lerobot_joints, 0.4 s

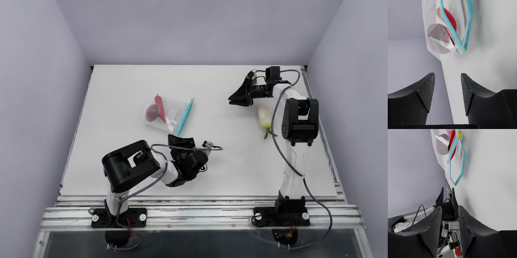R joints -1 135 102 -28 -72 31, 475 -145 113, 16 95 -28, -7 -27 -96, 25. L joints -61 108 36 34 -67 47, 299 111 69, 95 18 -24, -21 -17 -96, 39. Camera -170 29 967, 50 -1 -86, -1 -100 0
{"right_j1.pos": -0.9, "right_j2.pos": 135.1, "right_j3.pos": 102.3, "right_j4.pos": -28.2, "right_j5.pos": -71.8, "right_j6.pos": 31.3, "right_grip.pos": 29, "left_j1.pos": -60.9, "left_j2.pos": 108.3, "left_j3.pos": 36.4, "left_j4.pos": 34.0, "left_j5.pos": -67.0, "left_j6.pos": 47.3, "left_grip.pos": 44}

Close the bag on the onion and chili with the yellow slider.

{"right_j1.pos": 5.4, "right_j2.pos": 142.9, "right_j3.pos": 106.1, "right_j4.pos": -8.3, "right_j5.pos": -70.1, "right_j6.pos": 50.1, "right_grip.pos": 29, "left_j1.pos": -60.9, "left_j2.pos": 111.4, "left_j3.pos": 36.3, "left_j4.pos": 42.2, "left_j5.pos": -70.2, "left_j6.pos": 48.5, "left_grip.pos": 43}
